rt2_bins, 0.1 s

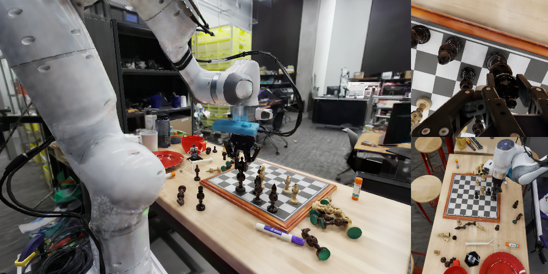R 417 25 119, 0 0 -100, -25 97 0, 27. Camera -103 -384 399, 64 73 -26, 75 -66 0

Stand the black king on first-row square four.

0 128 128 127 128 128 128 254
